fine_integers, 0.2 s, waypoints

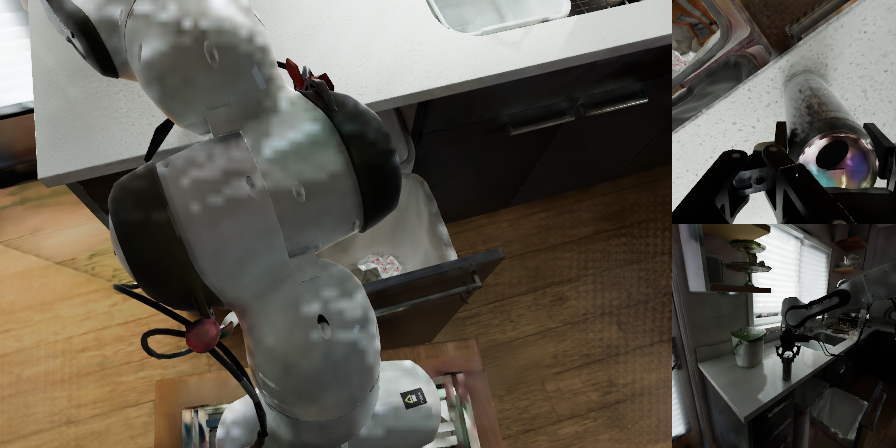R 592 176 126, 0 0 -100, 46 89 0, 54. Camera -47 -1 855, 41 -5 -91, -13 -99 0
59169,17631,12597,-7367,-30512,-63,5388

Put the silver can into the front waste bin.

59040,17559,12704,-7367,-30512,-63,5359
